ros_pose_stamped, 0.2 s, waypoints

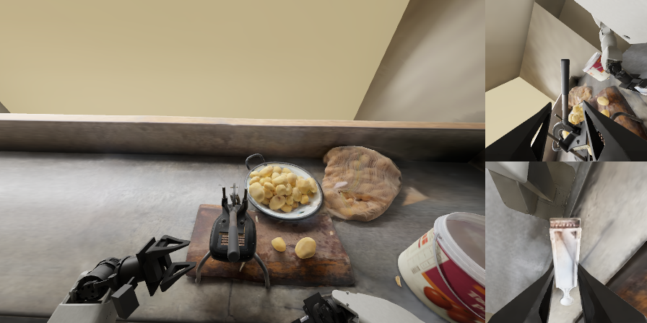R 240 -193 27, -1 4 -100, 94 34 1, 34. L 310 188 404, 16 -97 21, -53 -26 -81, 51. Base. Camera 155 62 810, 79 -1 -62, 0 -100 1
right_pose: {position: {x: 0.2405, y: -0.1929, z: 0.0274}, orientation: {x: -0.574, y: -0.818, z: -0.015, w: 0.016}}
right_gripper: {position: 0.0345}
left_pose: {position: {x: 0.3099, y: 0.1878, z: 0.4042}, orientation: {x: 0.236, y: -0.584, z: 0.758, w: 0.169}}
left_gripper: {position: 0.0510}
base: {forward: 0.0000, left: 0.0000, turn_left: 0.000}

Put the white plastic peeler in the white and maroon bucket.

right_pose: {position: {x: 0.2401, y: -0.2031, z: 0.0607}, orientation: {x: -0.574, y: -0.818, z: -0.015, w: 0.022}}
right_gripper: {position: 0.0153}
left_gripper: {position: 0.0523}
base: {forward: 0.0000, left: 0.0000, turn_left: -0.001}
